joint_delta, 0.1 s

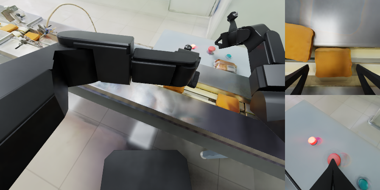R joints -46 25 3 -48 -23 31 53, 768 -371 72, 67 19 -71, 28 -96 1, 0. L joints 68 3 -95 90 78 72 -58, 531 -122 58, 32 -13 -94, -38 -93 0, 99. Torso joints 100. Base. Camera 220 26 458, 51 0 -86, 0 -100 0

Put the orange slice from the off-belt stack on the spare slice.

L492500500499497495506501 B500500500
